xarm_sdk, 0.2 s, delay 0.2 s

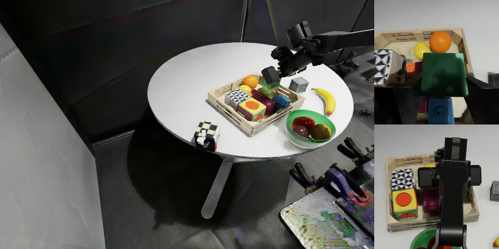R 619 -24 125, 61 6 -79, 8 -100 -1, 43. Camera 105 549 569, 67 -24 -70, -39 -92 -7
arm.set_servo_cartesian([618.6, -24.2, 124.9, -179.4, -37.7, 4.4])
arm.set_gripper_position(426)

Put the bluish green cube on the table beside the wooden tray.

arm.set_servo_cartesian([610.8, -49.5, 155.6, -179.5, -37.9, 4.7])
arm.set_gripper_position(0)
